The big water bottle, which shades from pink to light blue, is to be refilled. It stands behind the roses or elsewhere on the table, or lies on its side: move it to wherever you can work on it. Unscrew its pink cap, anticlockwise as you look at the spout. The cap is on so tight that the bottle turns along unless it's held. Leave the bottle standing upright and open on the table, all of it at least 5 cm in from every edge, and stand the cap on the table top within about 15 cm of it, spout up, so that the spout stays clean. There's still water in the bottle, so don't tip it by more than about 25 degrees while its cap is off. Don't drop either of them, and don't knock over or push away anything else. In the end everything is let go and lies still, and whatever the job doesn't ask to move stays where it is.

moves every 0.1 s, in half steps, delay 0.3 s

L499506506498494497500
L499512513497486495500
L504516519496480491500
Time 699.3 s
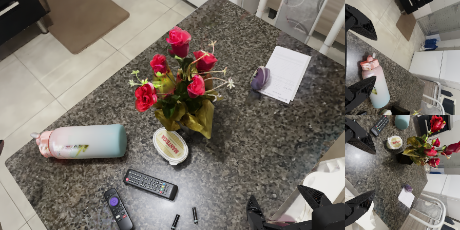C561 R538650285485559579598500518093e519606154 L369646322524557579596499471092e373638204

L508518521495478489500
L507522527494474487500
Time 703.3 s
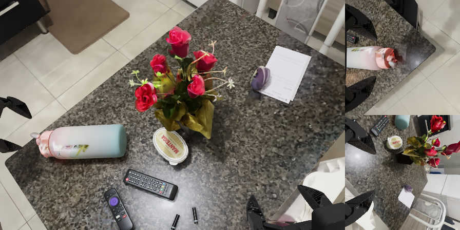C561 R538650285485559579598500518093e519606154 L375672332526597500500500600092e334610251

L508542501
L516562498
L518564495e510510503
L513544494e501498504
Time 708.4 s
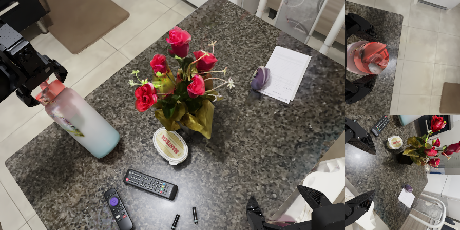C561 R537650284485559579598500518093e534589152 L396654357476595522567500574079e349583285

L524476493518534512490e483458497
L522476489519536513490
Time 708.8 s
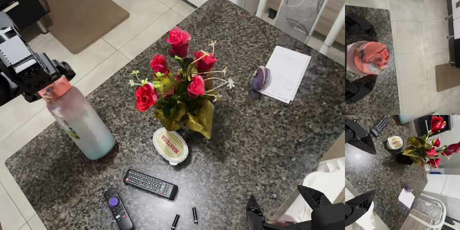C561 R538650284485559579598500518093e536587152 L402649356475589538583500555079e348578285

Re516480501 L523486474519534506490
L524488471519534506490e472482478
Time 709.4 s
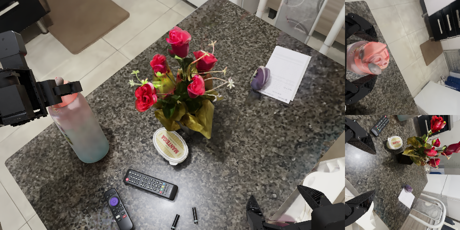C561 R537650285485559579598500518093e538585152 L410645348490576565599499516079e339574278

R452508515504490502500 L498498462517534500490
R441508520505488504500e527506518 L494498463516532498490
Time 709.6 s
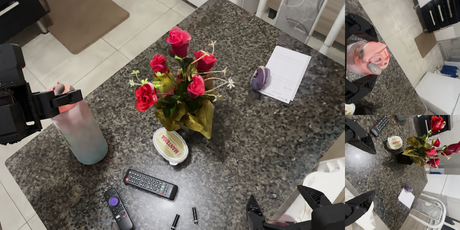C561 R537650285484559579598500519093e538585152 L411644346496572569600499506079e335574274

R433510523505486504500e533510523 L490496468513528498490
R429514521505486504500 L490494472512526499490
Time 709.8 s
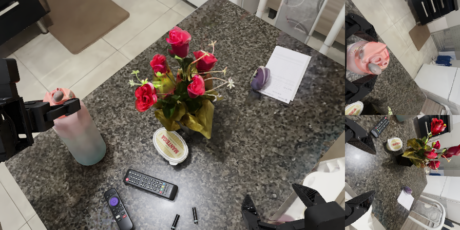C561 R531651287481558579597501523093e541586154 L412644341508566575599499490079e329574267

R447508515503490505500 L491492484509518499490
R447508515503490505500 L491490491506516498490
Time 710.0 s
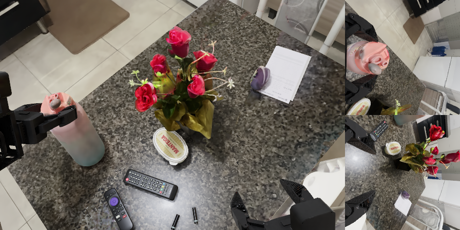C561 R526652288478557579596501526093e543587155 L412644338515563576598499482079e326574262

R438510519505488504500 L495488493506520498490
R436510520505486504500 L494486495508518497490
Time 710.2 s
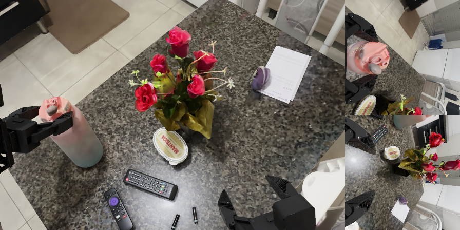C561 R519653290473555579595502531093e545589158 L411644336522561576596499472079e323574255

R436510520505486504500 L497484500506520498490
R433510523505486504500 L500480503506522498490
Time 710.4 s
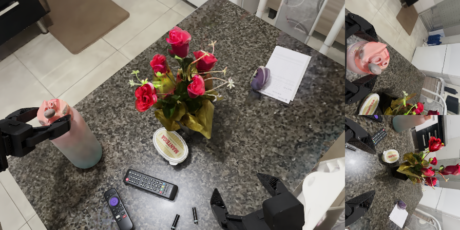C561 R515654292470553579594502534093e547591160 L411644334527561575594499467079e321574252

R433510520506486505500 L497478507506520498490
R433510520505486504500 L496478512507520500490
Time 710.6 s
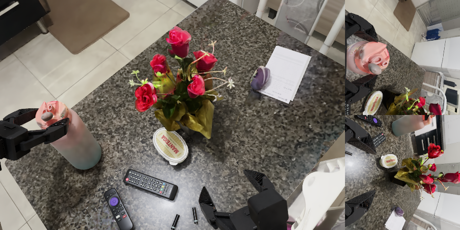C561 R509655294466552578592503538093e549594163 L411644333533560573591499459079e320573247

R429512521505486504500e526534550 L499478516507524500490
R432508521505488504500 L499478516506522498490
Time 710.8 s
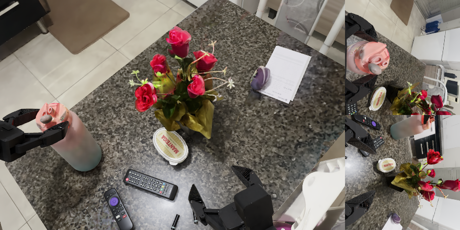C561 R502656296461550578590503543093e552598167 L411644332539560570588499452079e318573244

R433512520505486504500 L498480514504522499490
R430512522505486504500 L499480513504526499490
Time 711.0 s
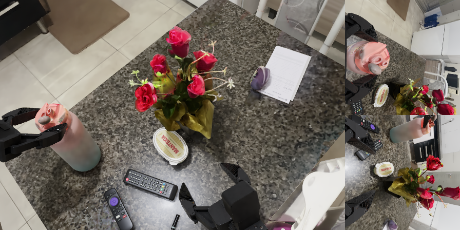C561 R495657298457548577588504547093e554601171 L412644331546559566583499444079e318572242

R436510520505486504500 L500480514506524498490
R433508520506486505500 L497480517506522498490
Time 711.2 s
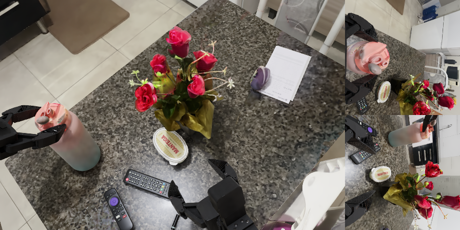C561 R489658300453546575586504551093e555605176 L412644331551560562577499437079e317572241

R429510521506486505500 L499482513506526498490
R433510520505486504500 L501482512504524499490
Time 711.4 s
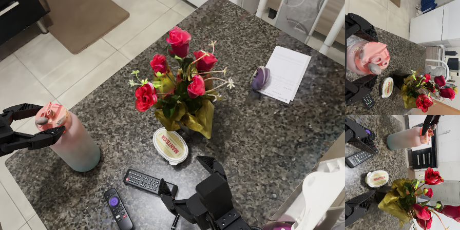C561 R481660303448544573583504556093e555610181 L412643331559559555569498428079e317572240

R433508520505486504500 L500480514504524499490
R432510521505486504500 L504480512506526498490
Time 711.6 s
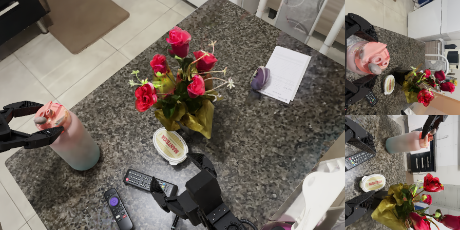C561 R474661305444542572580504560093e554614186 L412643330564559549562498421079e317572240

R435510519505486504500 L504480512505524497490
R433510520505486504500 L504482512505524497490
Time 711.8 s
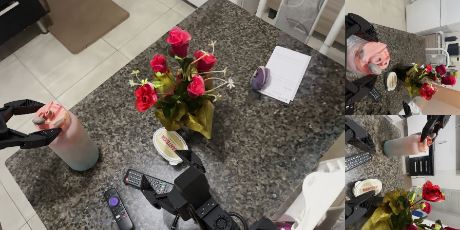C561 R470661306441540570578504563093e553618189 L413643330567560544556498417079e318572241

R430510522505486504500 L504482509503528498490
R433508520505488504500 L502482510504524499490
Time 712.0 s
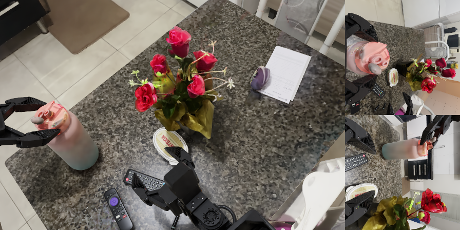C561 R463663308437539568574504567093e551622193 L413643330571559538548498412079e318571242

R435508519505488504500e462536536 L502484510504524499490
R431510519506486505500 L505480511505528497490
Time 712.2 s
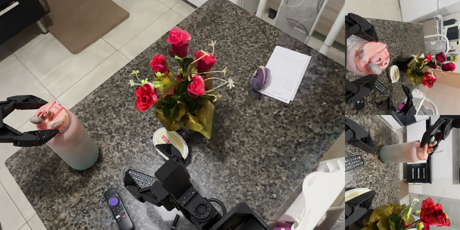C561 R456664310434537565571503570093e548626197 L413643329575559530539498408079e318571244

R438510519505486504500 L506482508505526497490e508510526
R438512519505486504500 L503488508503524498490e511512526
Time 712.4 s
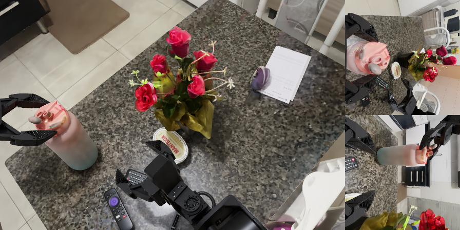C561 R450665312431535563568503573093e545629201 L413643329577559524531498405079e319571247

R435510522505486504500 L505488507503526498490
R444510515504490502500 L507484510505522497490
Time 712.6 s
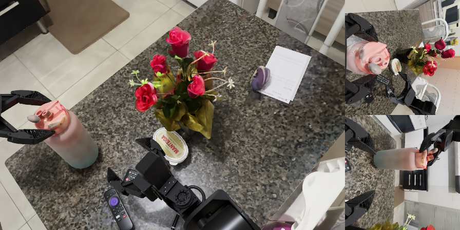C561 R444666314427533560564503577093e541632205 L413642329579559516521499402079e320572249

R453506513504492502500 L504486509505518497490
R456508511504490502500 L503488508503516498490
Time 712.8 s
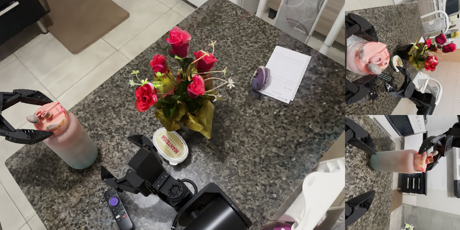C561 R436667317423530557560502580093e537635211 L413643328581559507510498400079e322573253

R462508512504492502500 L503490508503514498490
R474506508 L503488508503510498490
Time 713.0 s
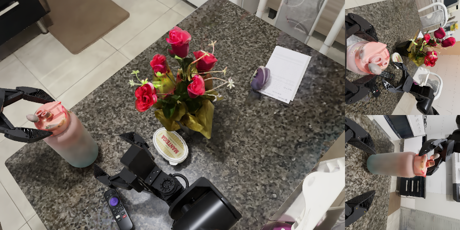C561 R432668318422529555558501581093e535636213 L413643328581558503505499400079e322573255

R478504503501496502500 L505490507503508498490
R481504504501494502500 L505490507502506496490
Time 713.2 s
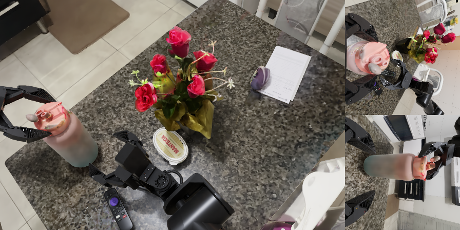C561 R429668319420528554556501583093e533637216 L413643328581558499499499400079e323573257

R483504504 L505490507500504497490
R486502505 L503490505502504499490
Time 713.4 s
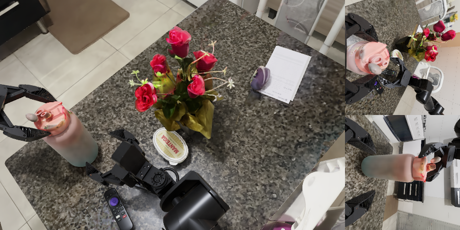C561 R426668320419527553555501584093e531638217 L413643328581558497497499400079e324574258

R487502502503498500500 L505488507
R490504502 L505488507503504498490
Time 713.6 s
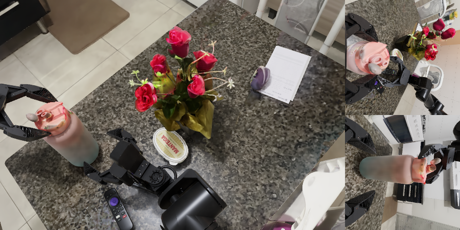C561 R424669321418527551553501585093e530638219 L413643328581558495495498400079e324574259

R490504500500496500500 L505488507
R488502501 L503492505502504499490
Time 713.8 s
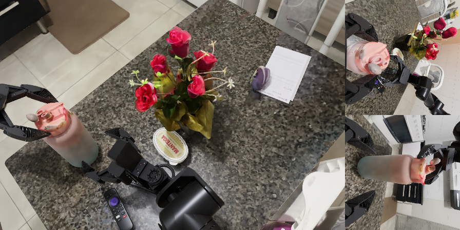C561 R423669321418526551553500585093e529639220 L413643328581558494494499400079e325574259

R493502500 L502492503
R496502498 L502494503
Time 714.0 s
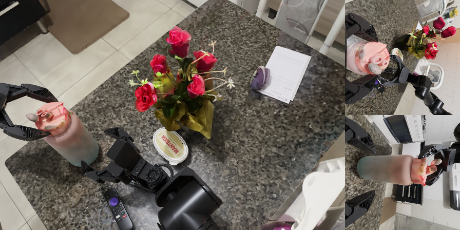C561 R422669321418526550552500585093e529639220 L413643328581558494493499400079e325574260

L501496504
L501496502
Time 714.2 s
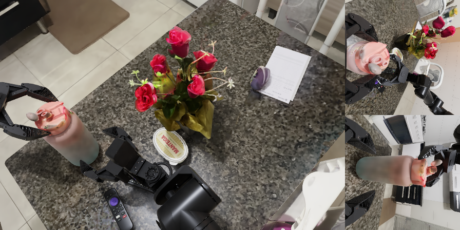C561 R422669322417526550552500586093e528639221 L414643328581558493492499400079e325574260

hold
hold
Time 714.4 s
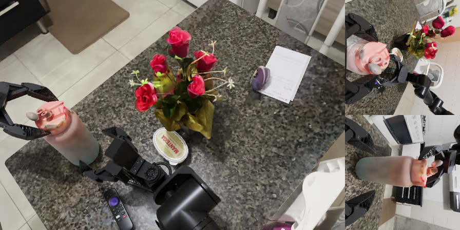C561 R422669321417526550552500586093e528639221 L414643328581558493492499400079e325574260

hold
R488506504 L500502500501500494490
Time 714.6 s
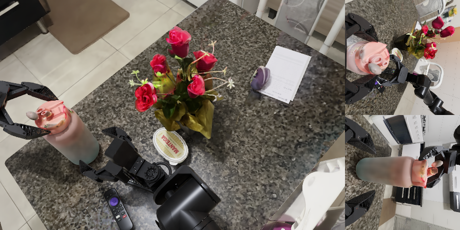C561 R422669321417526550552500586093e528639221 L414642328581558493492499400079e325574260

R478510511 L498508501500500490490
R467508516 L497516500498500494490
R469508519 L496518498
R476506514 L500512497
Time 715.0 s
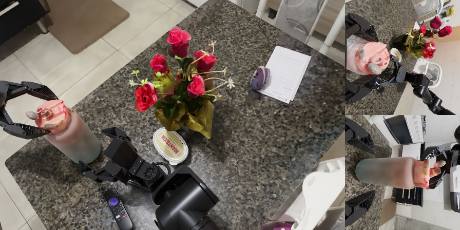C561 R419671322417526550551500586093e526639222 L414642329583555493491501400079e325574260

R482506513 L499510498
R484504512e496498522 L499510498
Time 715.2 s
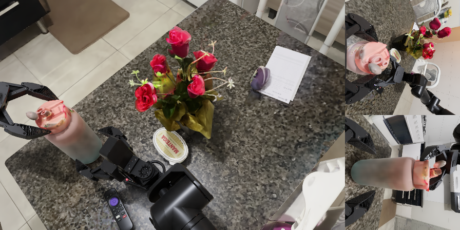C561 R416671324417526550551500586093e524640224 L414643329584554493491500400079e326575261

R485502510e502496523 L498510497
R489502508 L499510498
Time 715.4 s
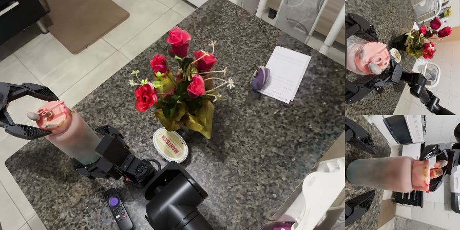C561 R414672325417526550552500586093e522640226 L414644329584554493491500400079e326575261

R493502505 L499508498
R493502505 L499506498
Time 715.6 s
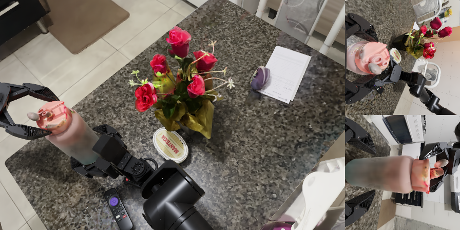C561 R413672326417526550552500586093e522640227 L414644329584554493491500400079e326575261

R492500506 L499506498
R490502507e504496519 L499506498
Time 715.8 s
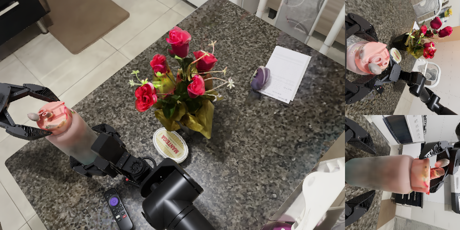C561 R412673326417526550551500586093e521640229 L414644329584554493491500400079e326576261

R490502507e505494521 L499506498
R492502503 L499504496
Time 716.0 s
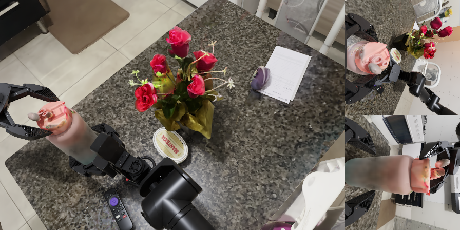C561 R411673326417526550551500586093e521640229 L414644329584554493491500400079e326576261

R496500501 L500504497
L500504497
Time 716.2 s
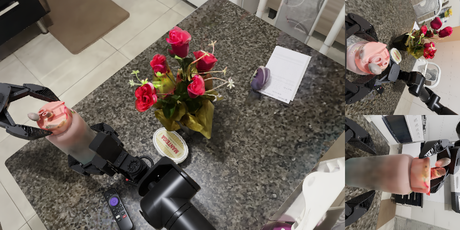C561 R410673328418526550552500585093e521640231 L414644329584554493491500400079e326576261

L499504498
L499504498
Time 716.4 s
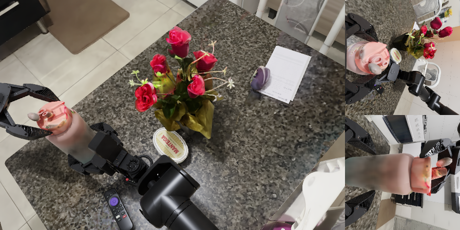C561 R410674328418526550552500586093e521639232 L414644329584554493491500400079e326576261

L500504497
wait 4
R499498498501500502485
R499498498501500502485
R499498498500498500487
R499500498500498500488
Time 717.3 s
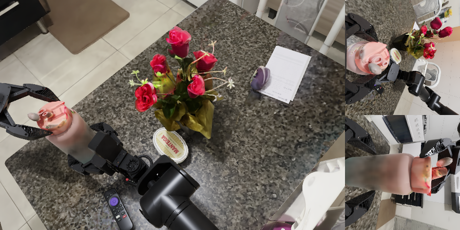C561 R410674328418526550552500585092e521639232 L414644329584554493491500400079e326576261

R498500497500498500488
R498500497500500500488
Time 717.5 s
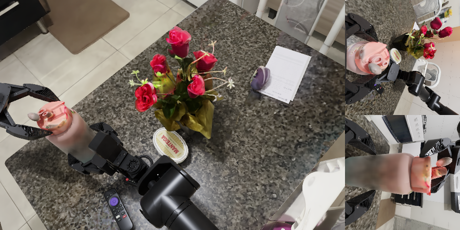C561 R410674328418526550552500585091e521639232 L414644329584554493491500400079e326576261

hold
hold
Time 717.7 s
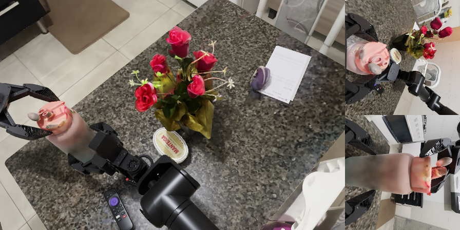C561 R410674328418526550552500585091e521639232 L414644329584554495494500400079e325575260

L500502500499482498490
L500502503499466498490
L498502501500460500490
L498502501498460501490
Re511496512 L497502500498460501490
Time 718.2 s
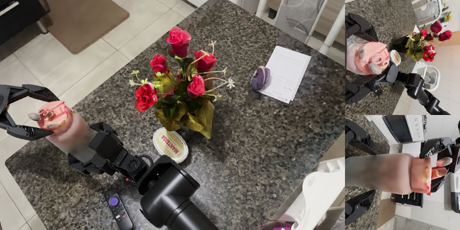C561 R410674328418526550552500585091e521639232 L414644330585553503504500400079e324575257

R498500497e512494514 L497502500498460501490
R497500495 L496502498500460500490
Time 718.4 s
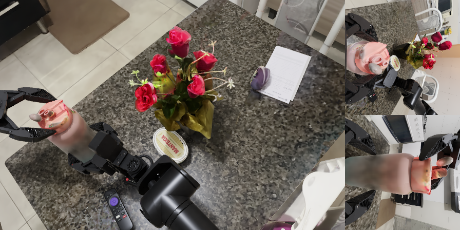C561 R410673328418526551552500585091e522639232 L414644331582553519522500402079e321574250

R498500497 L496502498500460500490
L496502498498462501490
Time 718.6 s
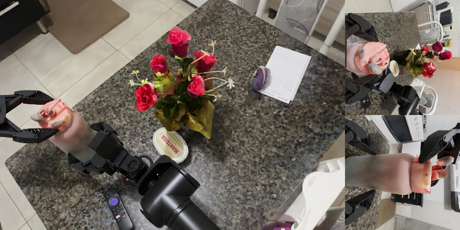C561 R410674328418526551552500585090e522639233 L414644331580554528533500406079e319574247

L496502498498462501490
L496502498499460498490
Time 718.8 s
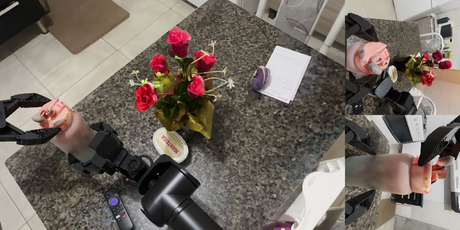C561 R410674328418526551552499585090e523639233 L413644332575553540547501412079e318573243

L496500498499460498490
Re511494512 L498502497500462500490
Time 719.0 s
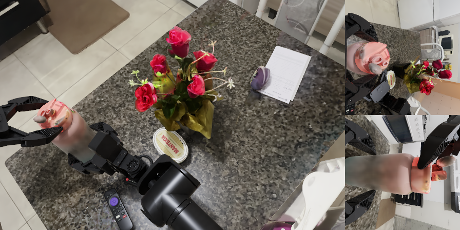C561 R410674328418526550552499585090e523639233 L413644332568554550559501419079e318573241

Re512494514 L499502498500462500490
L499502498497462500490
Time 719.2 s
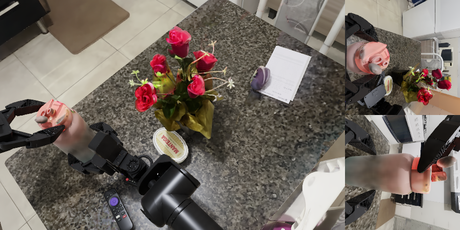C561 R410673328418526550552500585090e523639234 L412644333557553562573500432079e317573239

L499502498497462500490
L499500498499462498490
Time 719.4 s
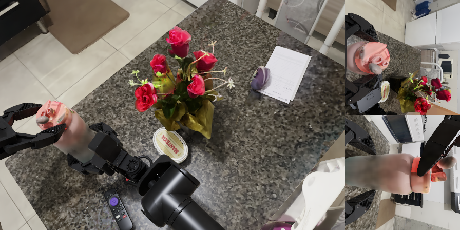C561 R410673328417526550552500585090e524638235 L411644333547554570583501444079e318574241

L502500499500462500490
L502498499500462500490
